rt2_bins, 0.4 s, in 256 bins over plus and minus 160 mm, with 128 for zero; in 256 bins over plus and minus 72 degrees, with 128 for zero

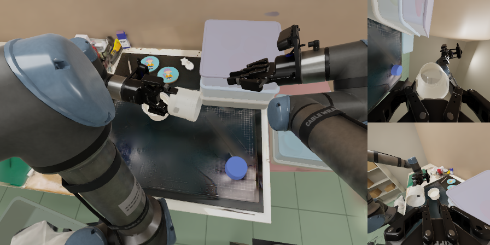R 474 -60 299, 12 88 -46, 91 -29 -31, 26. L 414 94 248, -20 -98 2, 16 -2 99, 81. Camera 80 5 774, 45 10 -89, 12 -99 -5

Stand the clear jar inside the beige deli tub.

0 128 128 128 128 128 128 180 142 116 140 100 133 128 80
